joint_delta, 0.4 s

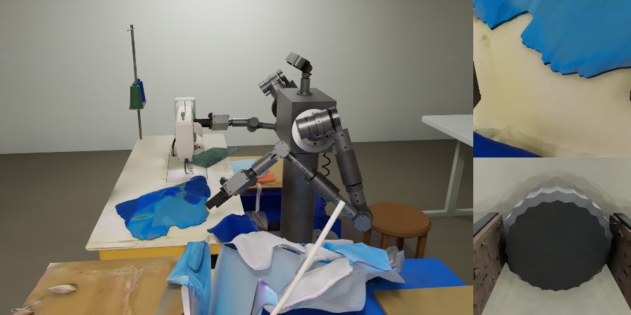R joints 56 -116 -87 -133 39 8 -4, 414 -346 388, 100 0 1, 1 -86 -50, 50. L joints 104 102 -76 -148 11 81 8, 369 429 313, 77 -3 -64, -34 -86 -37, 78. Camera 429 1714 951, -10 -93 -34, -99 11 0

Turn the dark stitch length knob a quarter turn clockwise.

R488448490516728507707495
